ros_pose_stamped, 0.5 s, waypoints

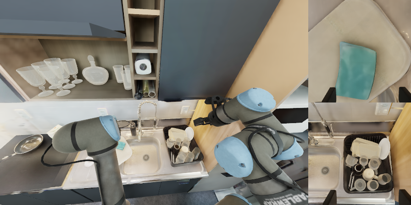R 374 -309 721, 46 1 -89, 2 -100 0, 88. L 623 291 222, 1 1 -100, 100 -9 1, 88. Camera 27 9 1157, 79 -8 -61, -8 -100 3
right_pose: {position: {x: 0.3743, y: -0.3093, z: 0.7210}, orientation: {x: -0.971, y: -0.011, z: -0.238, w: 0.005}}
right_gripper: {position: 0.0876}
left_pose: {position: {x: 0.6227, y: 0.2914, z: 0.2217}, orientation: {x: -0.737, y: -0.676, z: -0.005, w: 0.000}}
left_gripper: {position: 0.0876}

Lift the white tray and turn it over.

left_pose: {position: {x: 0.6049, y: 0.2949, z: 0.1717}, orientation: {x: -0.797, y: -0.604, z: 0.002, w: 0.003}}
left_gripper: {position: 0.0875}
